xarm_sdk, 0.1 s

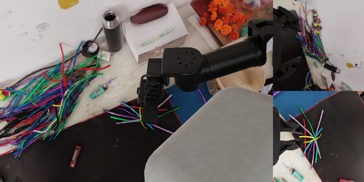R 295 -39 40, -11 13 -99, 55 83 5, 18. L 266 444 216, 74 -31 -60, -37 -93 1, 92. Camera 160 70 905, 23 -11 -97, -44 -90 0
right.set_servo_cartesian([295.3, -39.4, 40.3, 177.4, -9.3, 146.9])
right.set_gripper_position(165)
left.set_servo_cartesian([266.5, 444.5, 215.9, 179.0, -53.3, -21.1])
left.set_gripper_position(850)

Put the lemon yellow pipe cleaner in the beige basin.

right.set_servo_cartesian([302.3, -40.4, 31.6, 180.1, -11.9, 146.4])
right.set_gripper_position(164)
